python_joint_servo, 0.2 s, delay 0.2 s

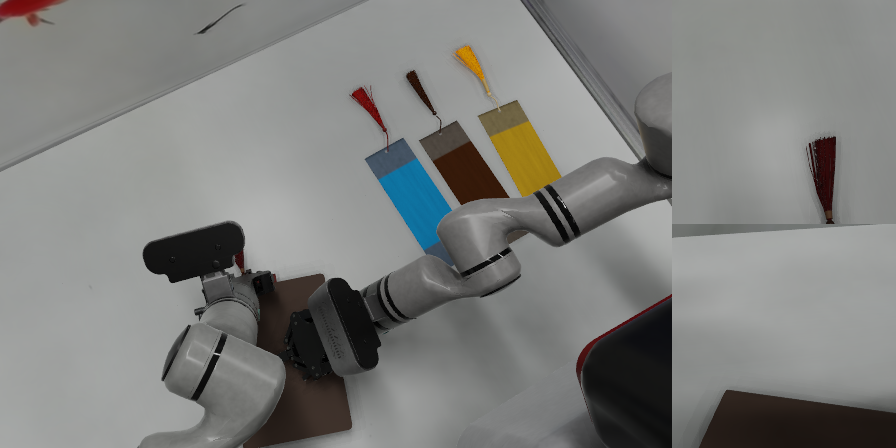R joints 65 119 -158 -71 49 22 9, 237 211 32, 8 72 -69, 99 -11 0, 0. L joints -23 -84 122 111 143 73 -222, 353 217 56, 40 -10 -91, -23 -97 0, 20. Camera 169 172 806, 24 -13 -96, -48 -88 0
right.servo_j([1.132, 2.076, -2.751, -1.234, 0.856, 0.378, 0.149])
right.gripper.move(0.000)
left.servo_j([-0.393, -1.463, 2.134, 1.936, 2.488, 1.274, -3.874])
left.gripper.move(0.020)

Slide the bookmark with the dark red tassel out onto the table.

right.servo_j([1.132, 2.077, -2.754, -1.233, 0.858, 0.385, 0.151])
left.servo_j([-0.373, -1.506, 2.159, 1.881, 2.571, 1.190, -3.865])
